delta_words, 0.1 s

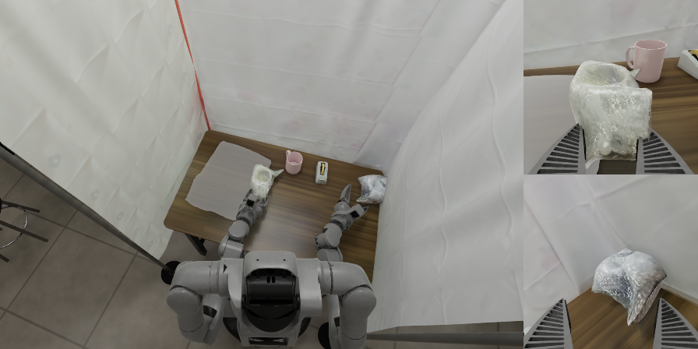R 444 1266 566, 58 38 72, 62 38 -69, 119. L -14 1316 604, 27 53 80, 94 5 -35, 72. Camera 1375, 0 88 48, 100 0 0

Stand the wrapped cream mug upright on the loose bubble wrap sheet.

R right 0 tipaway 0 open 1 L left 1 up 10 tipaway 0 close 41
